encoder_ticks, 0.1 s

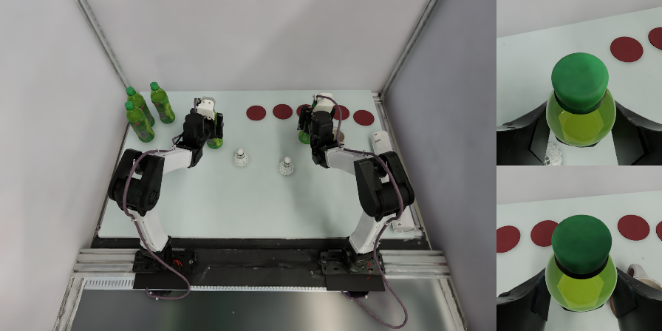R joints 17 101 54 33 20 7, 495 -208 150, 97 -6 -23, -7 -100 -2, 66. L joints -17 105 55 33 -4 0, 495 167 128, 94 -21 -28, -22 -98 -2, 66. Camera -178 4 939, 51 3 -86, 1 -100 -2
2244,3202,2665,2421,2280,2125,66,1858,3239,2671,2427,1998,2046,66

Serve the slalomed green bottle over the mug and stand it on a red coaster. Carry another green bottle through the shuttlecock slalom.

2216,3189,2674,2406,2356,2286,24,1838,3118,2578,2443,2037,2050,24
